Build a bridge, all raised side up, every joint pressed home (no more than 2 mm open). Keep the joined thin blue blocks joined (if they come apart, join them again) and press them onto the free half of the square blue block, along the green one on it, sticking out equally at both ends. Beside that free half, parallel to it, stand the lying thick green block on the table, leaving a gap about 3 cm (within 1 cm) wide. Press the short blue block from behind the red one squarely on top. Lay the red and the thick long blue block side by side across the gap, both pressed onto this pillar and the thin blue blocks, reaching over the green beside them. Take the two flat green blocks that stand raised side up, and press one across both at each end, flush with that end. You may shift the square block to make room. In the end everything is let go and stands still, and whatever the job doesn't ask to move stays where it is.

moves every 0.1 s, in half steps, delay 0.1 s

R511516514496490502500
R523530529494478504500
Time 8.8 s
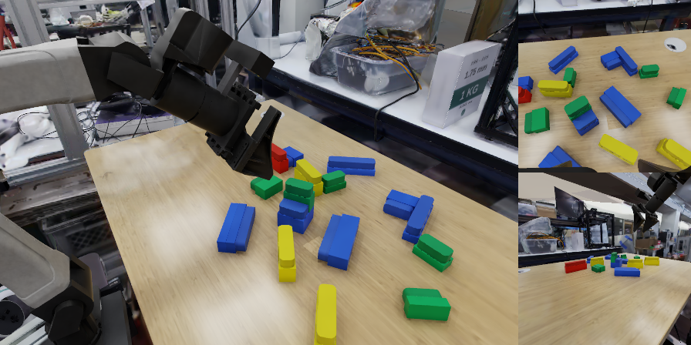C533 R498571365568563536546501411074

R534550544490466506500
R543566556488456509500
R530556547490460506500
R530552549494458502500
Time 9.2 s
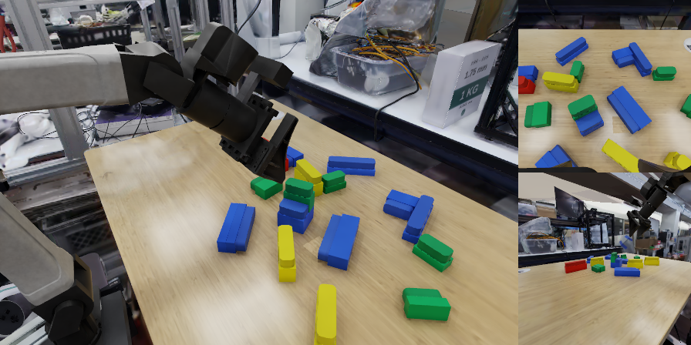C533 R503578370560568542557499418074

R531550553496456500500
R530544547498460500500
R530556549498458502500
R526560549498458502500
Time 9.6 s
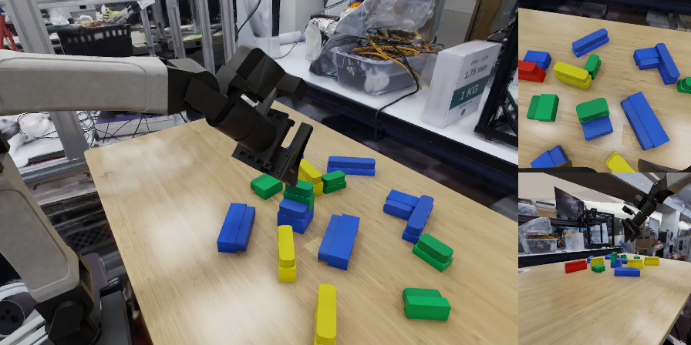C533 R507586377550571550572499430074

R526556545500460500500
R524554543500468500500
R520546537502474500500
R518538533502480498500
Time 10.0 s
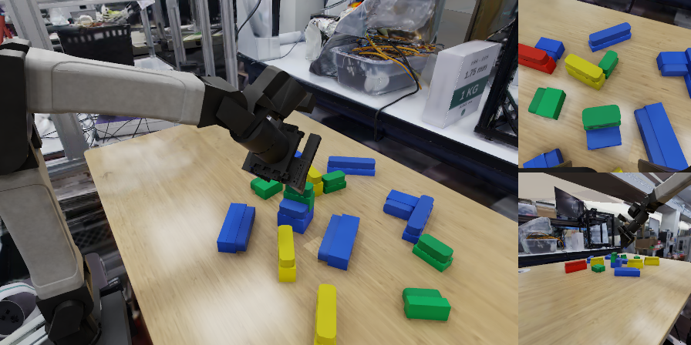C533 R510596383539572557583500444074

R515532529504484498500
R513528525502488500500
R509526524502488500500
R507528522500490502500
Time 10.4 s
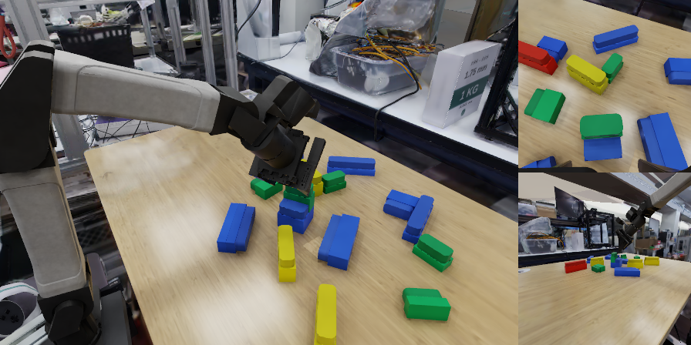C533 R513599385538571560585499447074

R503528522500490502500
R503528522500490502500
R503528522500490502500
R501524518500490502500
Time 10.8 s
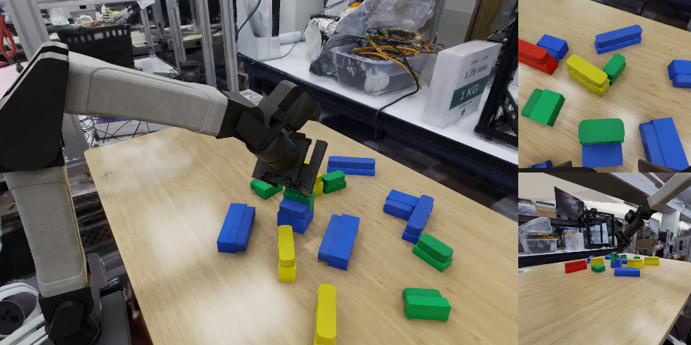C533 R514601387537571560586499449074

R501518514500492502500
R499514512500494502500
R499512512502494504500
R497514512500494504500
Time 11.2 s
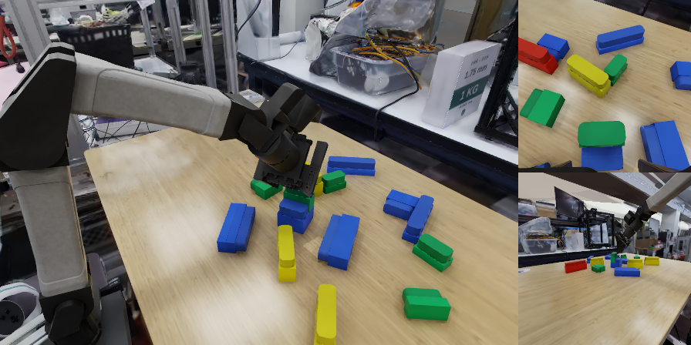C533 R514601388536570561587498450074

R496514510500494504500
R496516506
R496512504
R496506502
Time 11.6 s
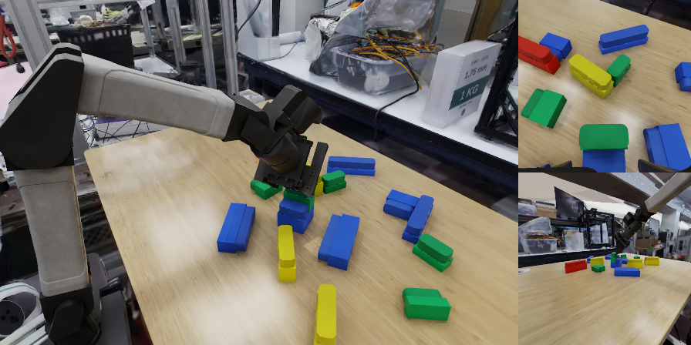C533 R514603389534571562588500452074

hold
hold
hold
hold
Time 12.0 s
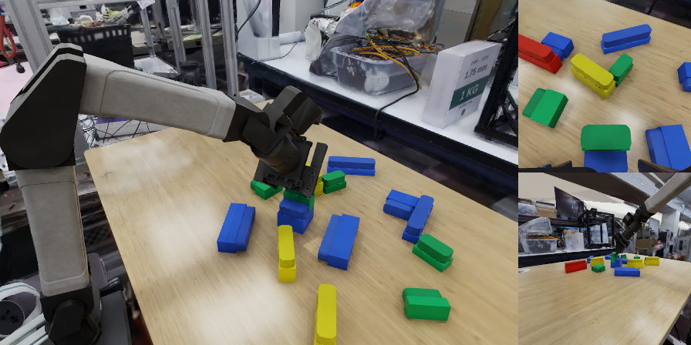C533 R514603389533571562588500453074

hold
R502506502
R504510504
R506514508
R506518508
R508516510
R508514510
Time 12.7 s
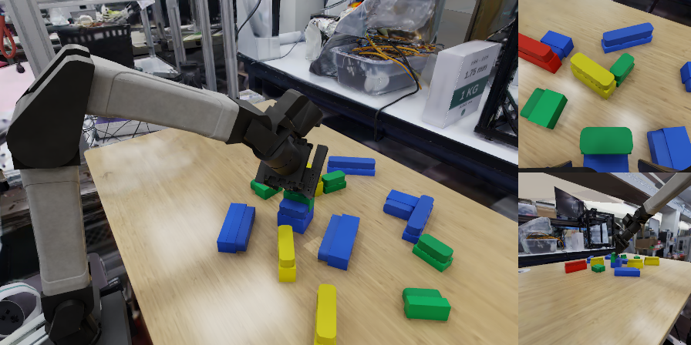C533 R515605390533571562589500454074

R511514512
R510512510
R510510510
R512508509
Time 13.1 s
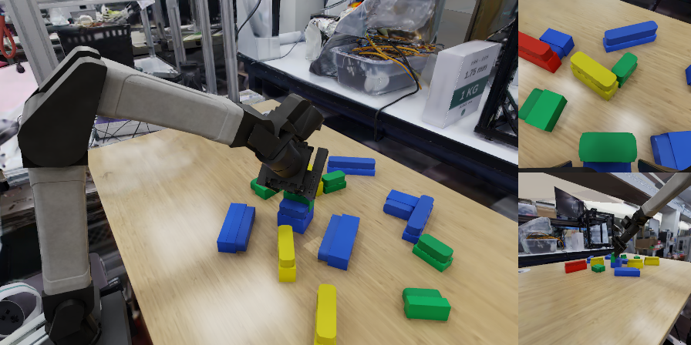C533 R515608392532571563589500454074

R513506511
R515508511500506498500
R515508511500506498500
R514504507500508498500
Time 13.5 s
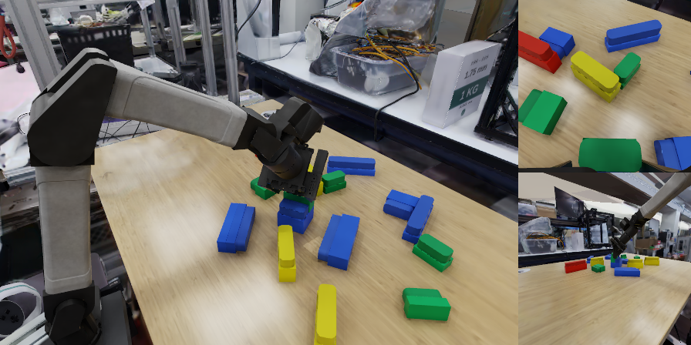C533 R515610394531571563589500455074

R516502505500508498500
R516502505500508498500
R516504505500508498500
R516506507500506500500
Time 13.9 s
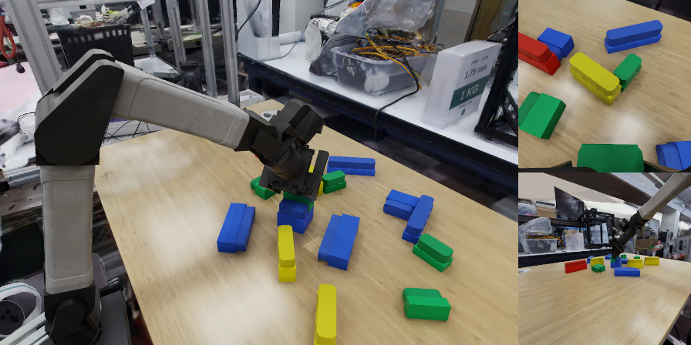C533 R516611395532571563589500455073

R514504503500506500500
R512500501500506498500
R508498500500506498500
R508496498500506500500
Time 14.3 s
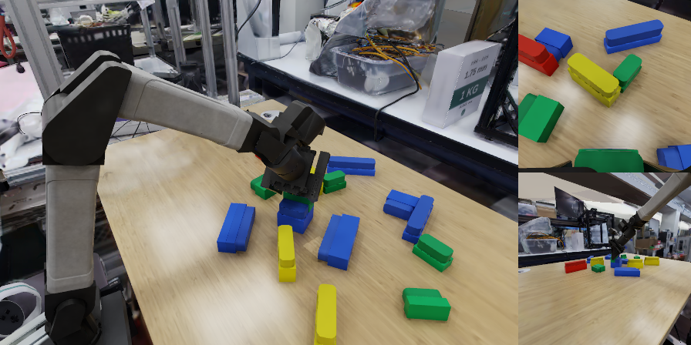C533 R517612396532571563589500455073

R506498498498506500500
R506498498498506500500
R506498498498506500500
R504498498
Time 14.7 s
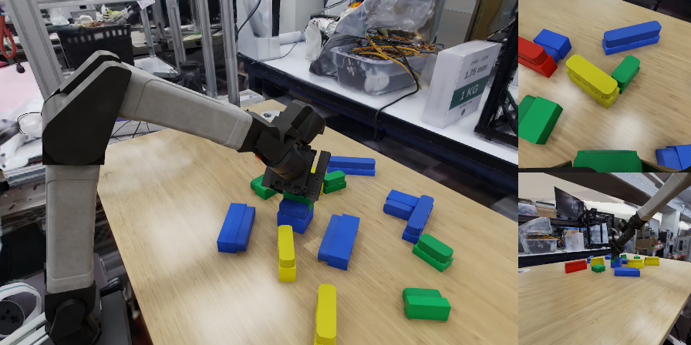C533 R517612396533571563589500454073

hold
hold
R500502498500500500460
R498502500500500500460
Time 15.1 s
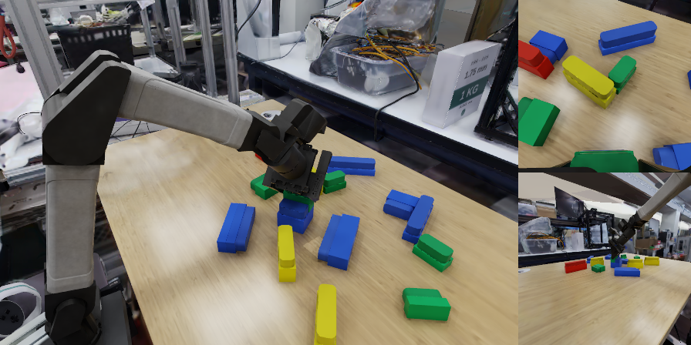C533 R518611396534571562588500452067

R498502500500500500460
R498502500500500500460
R498502500500500500460
R498502500500500500460
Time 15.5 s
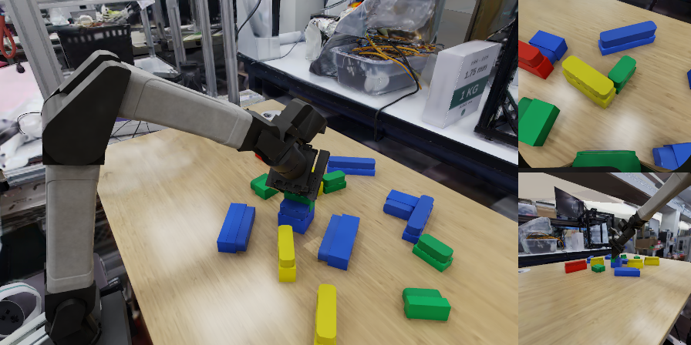C533 R518611396534571562588500452059

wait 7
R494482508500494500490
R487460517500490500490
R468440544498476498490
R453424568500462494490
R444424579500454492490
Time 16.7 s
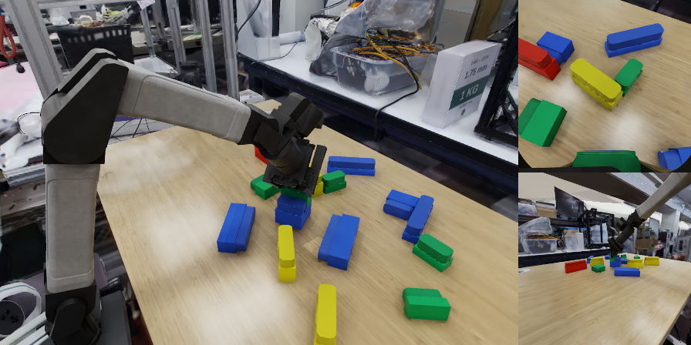C533 R516608399531571563590499456058

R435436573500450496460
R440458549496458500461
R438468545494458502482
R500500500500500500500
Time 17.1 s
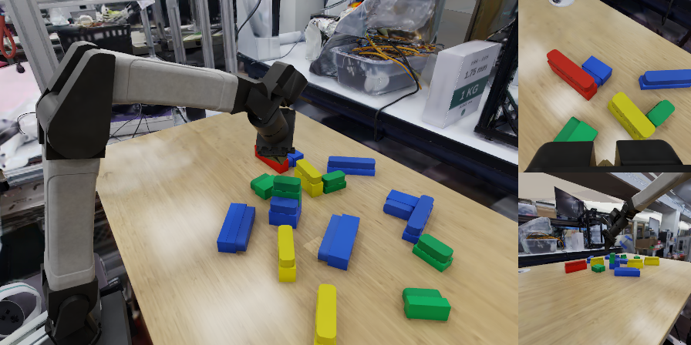C533 R508597413520569569597494478000

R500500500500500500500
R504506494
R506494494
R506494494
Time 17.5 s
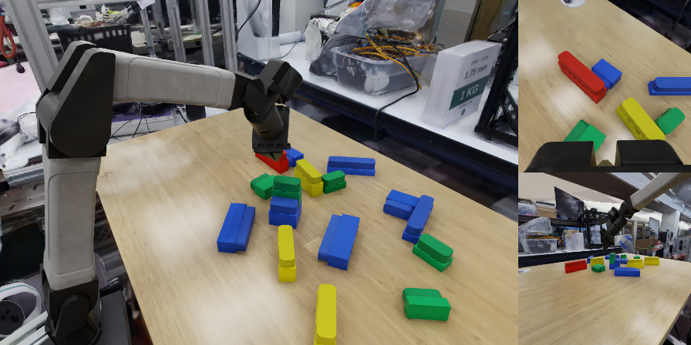C533 R506598414518569570598494480000

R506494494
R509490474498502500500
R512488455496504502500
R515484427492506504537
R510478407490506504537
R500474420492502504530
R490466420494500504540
